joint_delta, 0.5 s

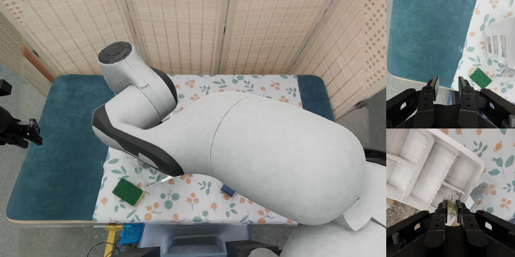R joints 15 11 24 -113 -6 123 35, 469 111 250, 0 0 -100, -63 -78 0, 13. L joints 30 -24 -6 -135 -3 111 -30, 390 415 356, 0 0 -100, 17 -99 0, 32. Camera 151 -25 872, 43 -1 -90, -6 -100 -1

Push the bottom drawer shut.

R502516500513496500509515 L500500500500500500500501
